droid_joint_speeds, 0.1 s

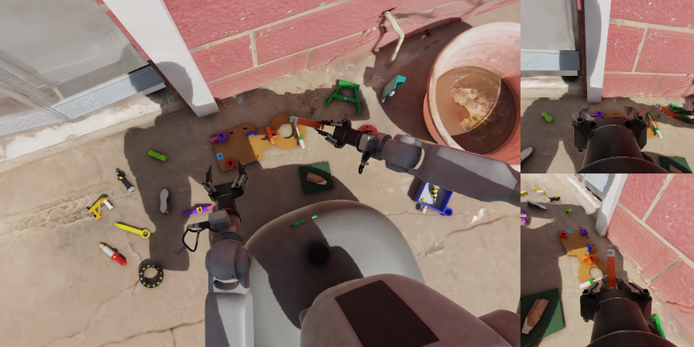R joints -37 38 -41 88 24 -7 0, 458 -143 119, 57 49 -66, 80 -52 31, 21. L joints 88 -72 -22 -118 -25 31 -11, 417 173 241, 79 -15 -59, -10 -99 12, 82. Camera 312 99 1142, 5 -2 -100, -32 -95 0

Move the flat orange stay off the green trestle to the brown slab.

[0.17, -0.04, -0.16, -0.14, -0.49, 0.53, -0.28, 1.00, 0.01, -0.08, 0.04, -0.02, 0.00, -0.04, -0.02, 0.19]
